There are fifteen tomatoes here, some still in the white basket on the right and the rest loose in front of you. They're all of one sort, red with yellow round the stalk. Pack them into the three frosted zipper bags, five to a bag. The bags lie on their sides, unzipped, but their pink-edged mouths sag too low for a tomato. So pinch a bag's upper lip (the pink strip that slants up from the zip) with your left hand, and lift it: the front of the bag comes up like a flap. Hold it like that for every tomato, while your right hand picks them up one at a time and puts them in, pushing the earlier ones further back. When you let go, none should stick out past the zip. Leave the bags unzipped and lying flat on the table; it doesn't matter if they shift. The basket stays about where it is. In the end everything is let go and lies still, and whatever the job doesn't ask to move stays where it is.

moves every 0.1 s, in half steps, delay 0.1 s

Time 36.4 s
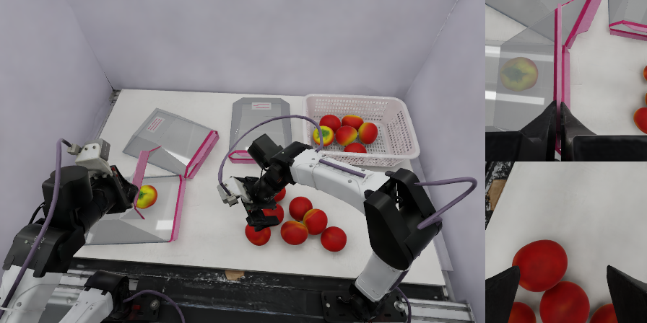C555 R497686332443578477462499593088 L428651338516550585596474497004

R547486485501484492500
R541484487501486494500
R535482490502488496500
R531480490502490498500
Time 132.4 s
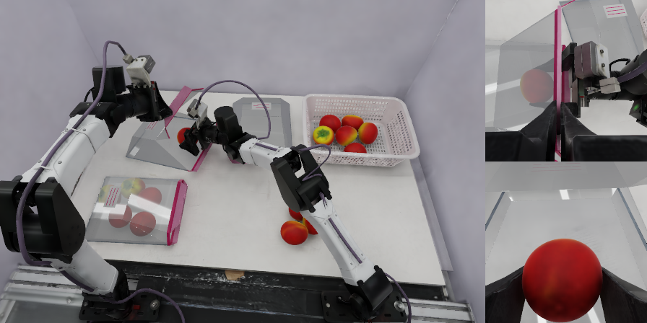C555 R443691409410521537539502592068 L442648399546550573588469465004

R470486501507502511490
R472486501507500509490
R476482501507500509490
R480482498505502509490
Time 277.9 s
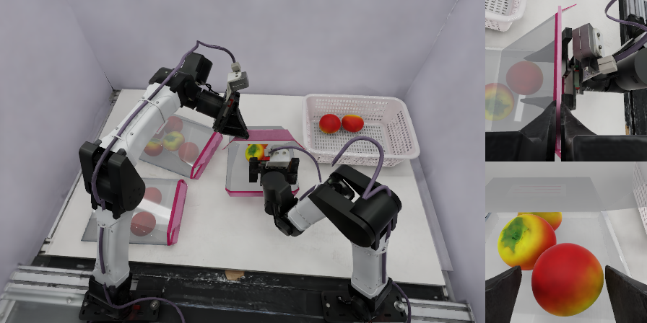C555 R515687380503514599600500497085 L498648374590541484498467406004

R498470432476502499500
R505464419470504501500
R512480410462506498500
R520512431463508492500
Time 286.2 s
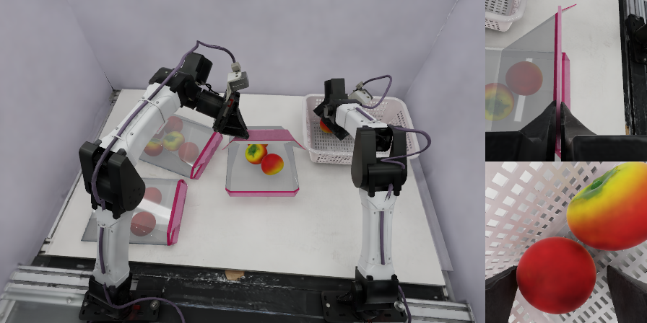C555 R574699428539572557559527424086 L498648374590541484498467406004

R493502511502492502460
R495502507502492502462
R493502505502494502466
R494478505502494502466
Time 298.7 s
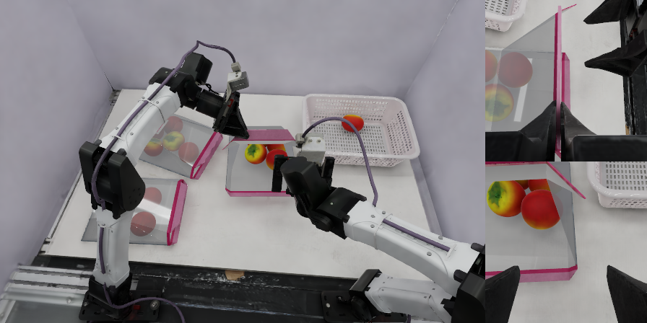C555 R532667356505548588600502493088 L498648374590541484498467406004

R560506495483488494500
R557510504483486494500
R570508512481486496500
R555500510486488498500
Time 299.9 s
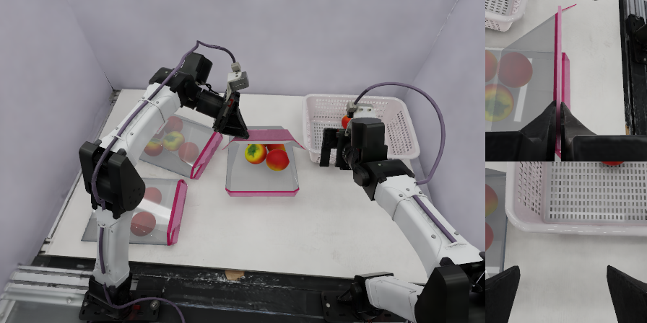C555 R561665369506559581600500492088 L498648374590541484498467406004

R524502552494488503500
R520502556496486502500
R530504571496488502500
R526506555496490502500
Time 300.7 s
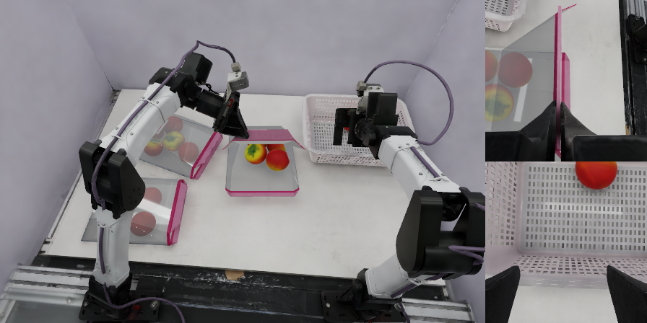C555 R575669390506566575600499493088 L498648374590541484498467406004

R524516554496492504500
R522516556496492504500
R528522567494492505500
R524522550492492503500
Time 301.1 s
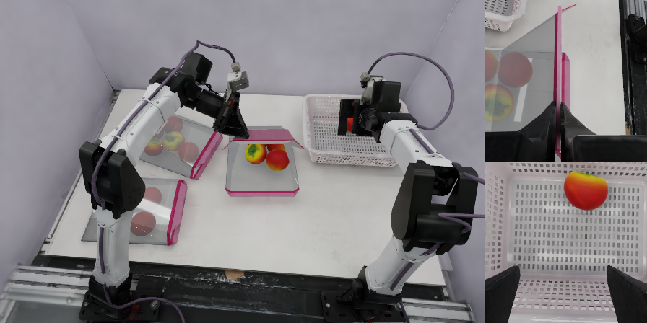C555 R581672400506567574600499493088 L498648374590541484498467406004

R521530542490492503500
R516526534490492503500
R517522542493492505500
R516526536493492505500
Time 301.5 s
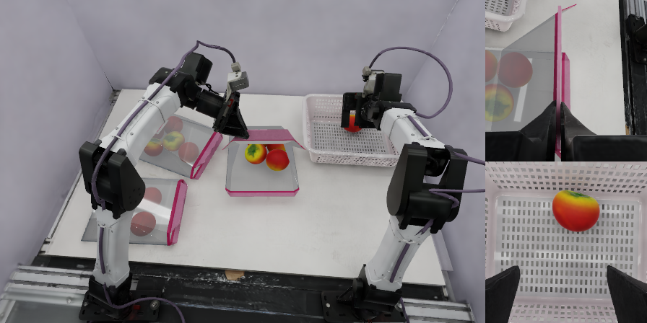C555 R585676410506568573600498494088 L498648374590541484498467406004

R513524523493492505500
R508520513493492505500
R503514512494492505500
R501510510494492505500
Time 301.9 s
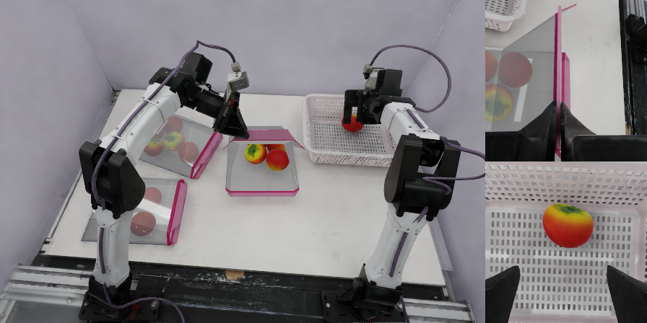C555 R589679415505570572600498494088 L498648374590541484498467406004

R501512508494494505500
R501514506494494505500
R500514504493494505500
R500514504494494505500
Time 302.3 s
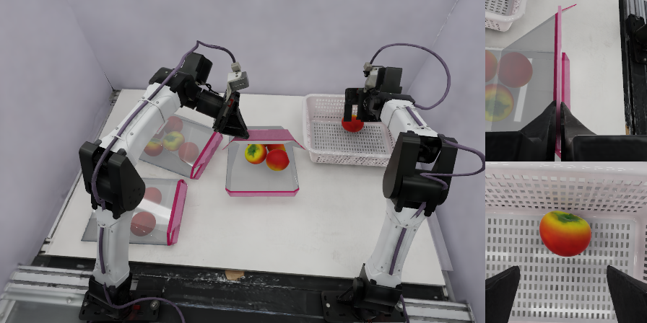C555 R590680418505570571600498494088 L498648374590541484498467406004

R500510500494494505500
R497508494494494505500
R495504493494494505500
R493502493496494504500
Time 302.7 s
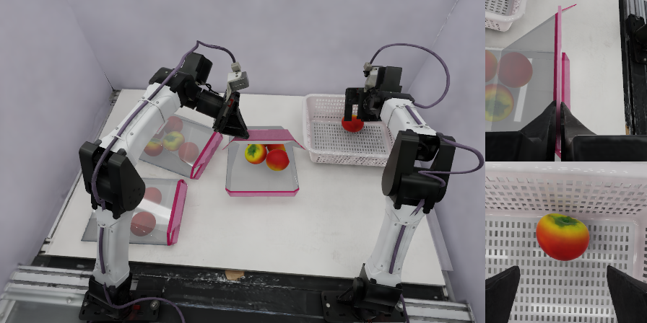C555 R591681419505571570600498494088 L498648374590541484498467406004

R493504493496494504500
R493506493496494504500
R495506493496494504500
R495504494496496504500
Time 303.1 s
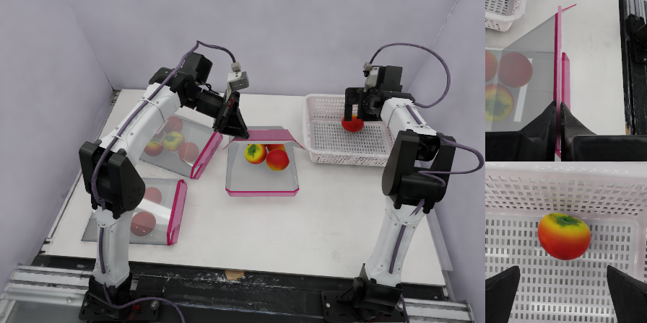C555 R590681419504571570600499496088 L498648374590541484498467406004

R498502496
hold
hold
hold
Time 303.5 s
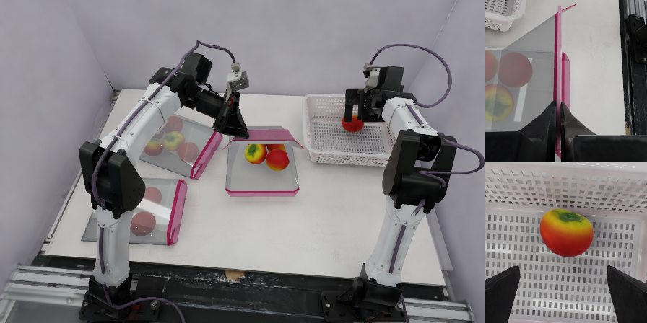C555 R590682418501572569600500497088 L498648374590541484498467406004

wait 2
R501510508
R502522514
R503544526
R504560536
R505566548
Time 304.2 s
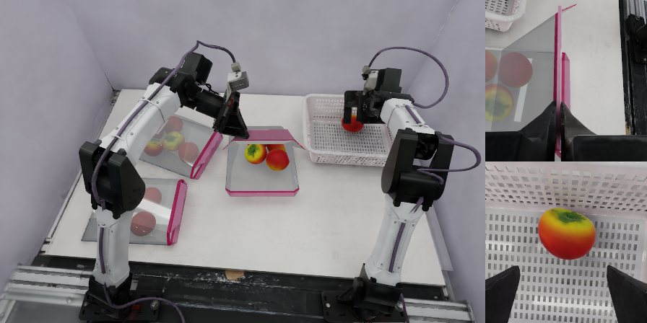C555 R590686419501574567600501497088 L498648374590541484498467406004

R506562554508500497500
R504544550510500497500
R503526546512500497500
R501514540514500496500
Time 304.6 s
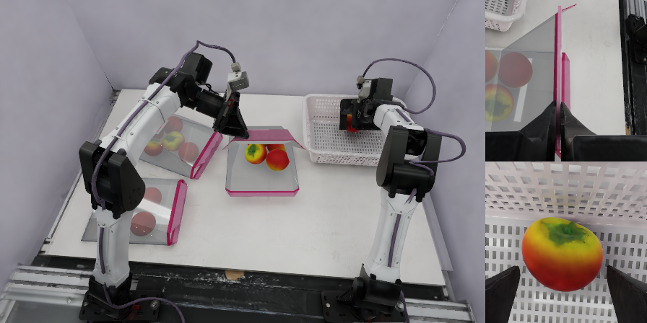C555 R591698423501576565600502497088 L498648374590541484498467406004

R502508538514502496500
R500506532512502497500
R499504526510502497500
R500498522508502497494
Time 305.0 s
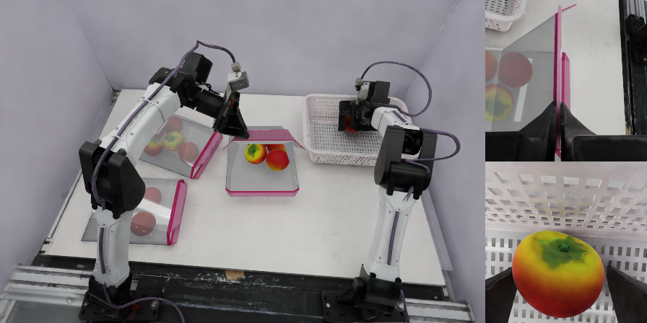C555 R592703427501574567600501497088 L498648374590541484498467406004

R500492520508502497494
R500488516508502497460
R499488512506502497460
R499486510506502497462
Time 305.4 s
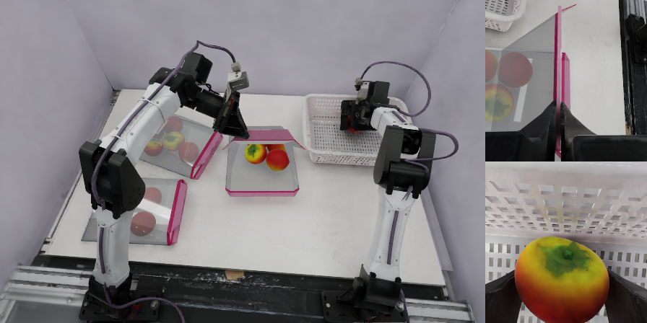C555 R592703428501574567600501497072 L498648374590541484498467406004

R499482510506502497466
R499460508506502497466
R499434508506502497466
R499390508506502497490
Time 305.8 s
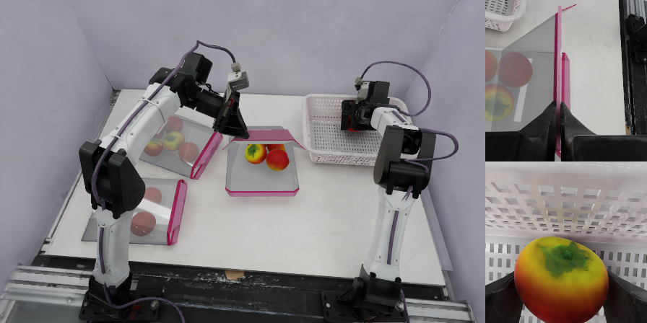C555 R592703428501574567600501497070 L498648374590541484498467406004

R496350504506502497490
R491322495510502497490
R491354489508502497490
R485350476510502499490
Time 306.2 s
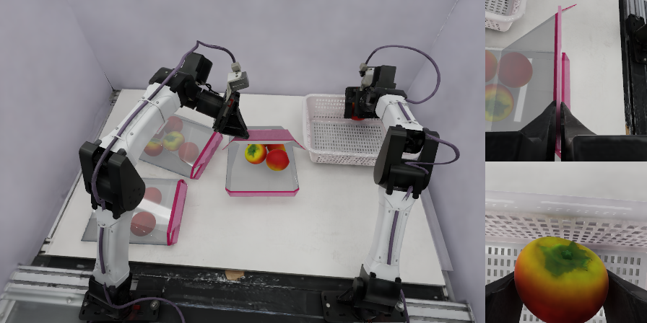C555 R592691431501573568600501497070 L498648374590541484498467406004

R481364474510502499490
R479368474512502499490
R480390480512502499490
R483410488512502499490
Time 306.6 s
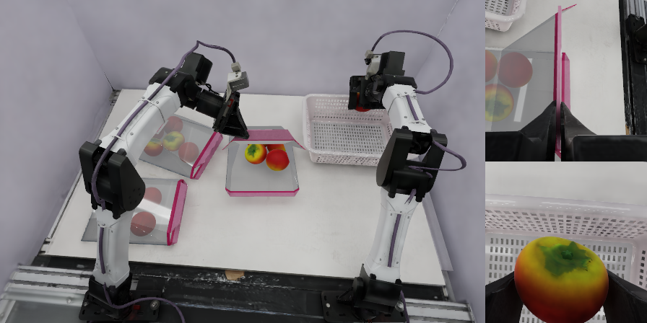C555 R592676428501572569600501498070 L498648374590541484498467406004

R483432494510502499490
R483446496508502499490
R484448498510502499490
R484446500510502499490
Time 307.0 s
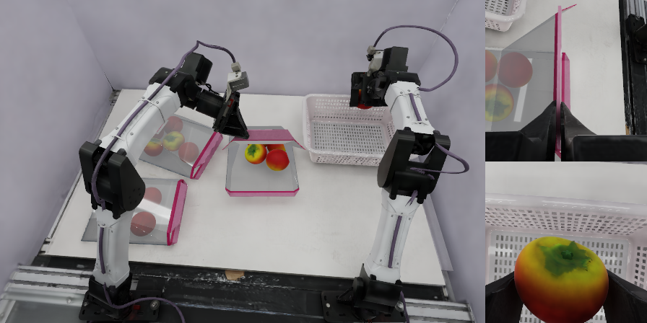C555 R591673426501572569600501498070 L498648374590541484498467406004

R486448502512502499490
R492456501510502499490
R500474500506504499490
R508496501
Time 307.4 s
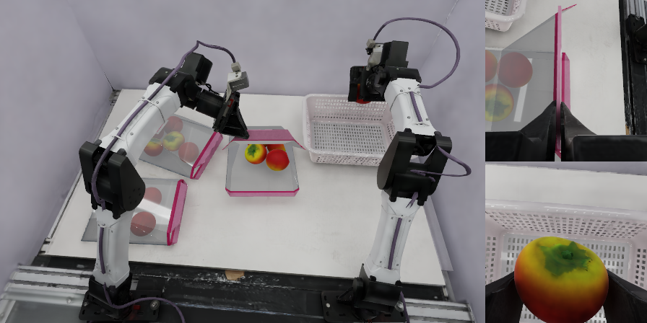C555 R588665426501568573600501498070 L498648374590541484498467406004

R508516503
R506518503
R504518504
R504518504
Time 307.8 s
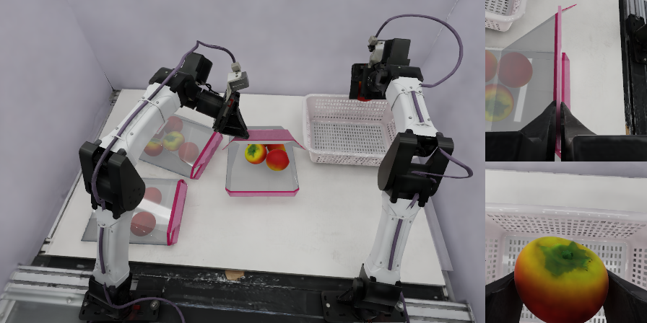C555 R589664426502568574600501497070 L498648374590541484498467406004

R504518504
R502518504
R502518504
R502518504
R502516502
R500510502
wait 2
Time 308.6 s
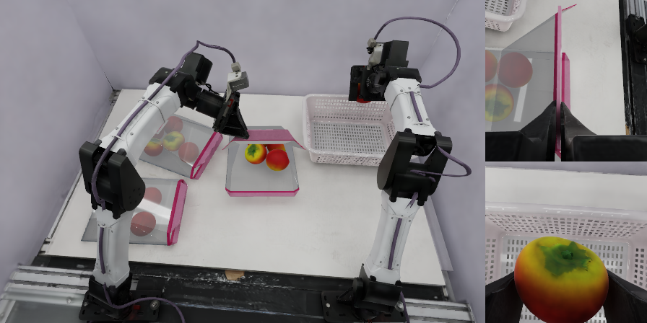C555 R589666427502569573600501497070 L498648374590541484498467406004

hold
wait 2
R497496474
R494492450502498500490
R491486421
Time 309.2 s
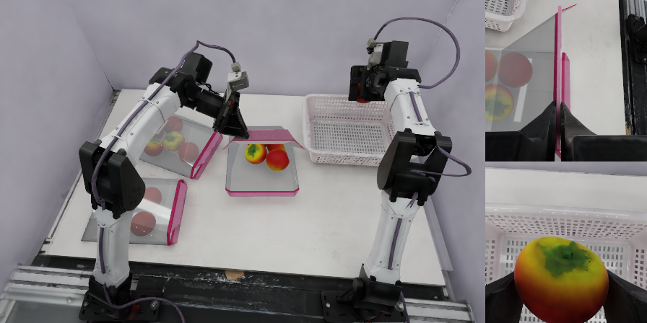C555 R589668426502569572600501497070 L498648374590541484498467406004

R488450409512498499490
R490414415524498495490
R496410444526498495490
R496424444522498496490
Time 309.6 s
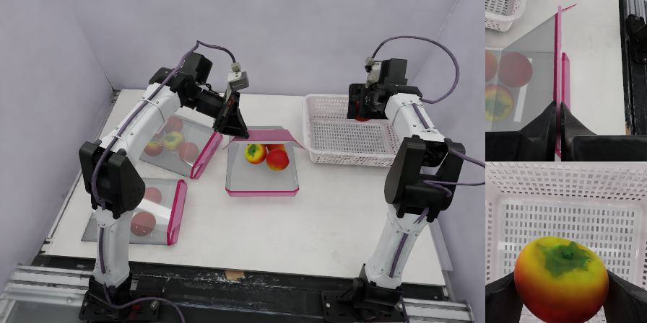C555 R586670411502572569600501497070 L498648374590541484498467406004

R495446438518498498490
R490470413510498499490
R491470424510498499490
R484456431514498498490
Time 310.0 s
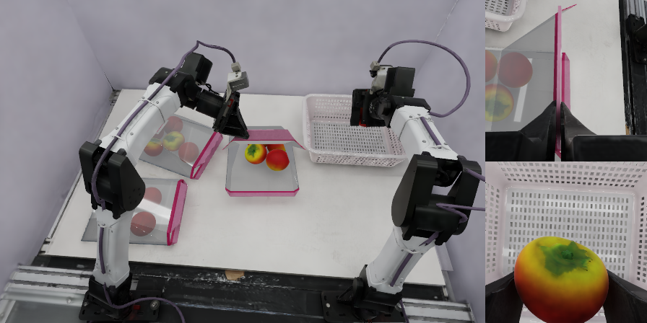C555 R585666400503569573600500496070 L498648374590541484498467406004

R478456432516498500490
R470470417512498501490
R472472431510496501490
R465474436512498501490
